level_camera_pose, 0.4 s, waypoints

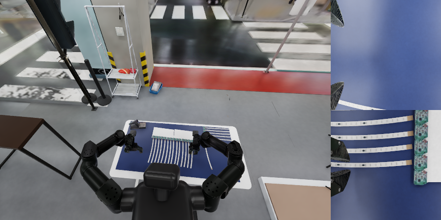R 228 1280 551, 0 100 -1, 99 0 -13, 16. L -294 1247 541, 0 100 0, 100 0 -3, 95. Camera 1308, -1 76 65, 100 2 0
R557820388500600499599500487016 L427812385500600500600500497095

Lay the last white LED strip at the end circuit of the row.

R564815388500600500585500553040
